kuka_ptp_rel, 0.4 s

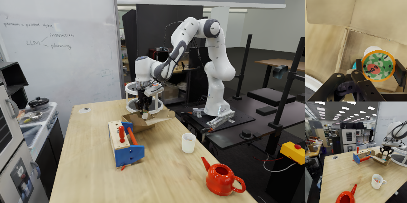R joints -2 16 3 -120 -2 136 65, 577 10 115, -2 0 -100, 90 43 -2, 49. Camera 904 944 610, -35 -85 -39, -92 38 0

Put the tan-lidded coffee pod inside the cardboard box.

PTP_REL {A1 0.36, A2 3.78, A3 -0.39, A4 -0.42, A5 -0.29, A6 4.20, A7 0.27}
GRIP(9.2)
